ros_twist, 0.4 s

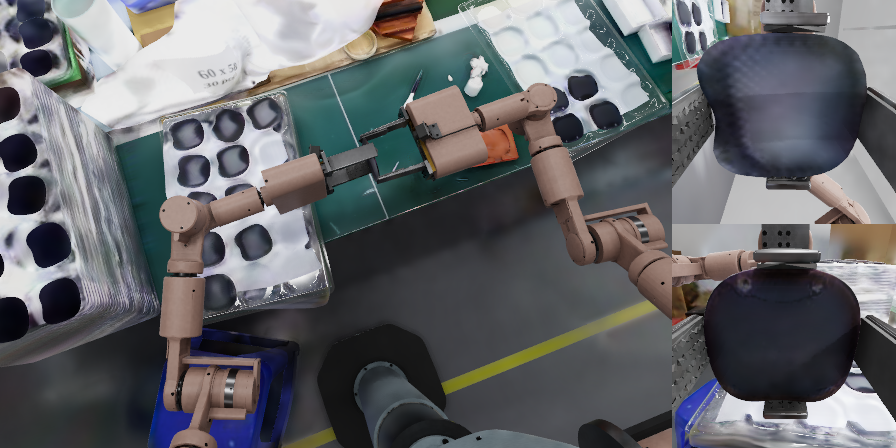R 541 -96 322, 0 100 -1, 100 0 0, 76. L 543 -81 318, 0 -100 2, 0 2 100, 74. Camera 294 69 1099, 20 -7 -98, -35 -94 0

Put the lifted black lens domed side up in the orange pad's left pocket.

right_twist: {linear: {x: 0.000, y: 0.000, z: 0.000}, angular: {x: 0.00, y: 0.00, z: 0.00}}
right_gripper: {position: 0.072}
left_twist: {linear: {x: -0.002, y: -0.008, z: 0.006}, angular: {x: -0.03, y: 0.00, z: 0.00}}
left_gripper: {position: 0.082}
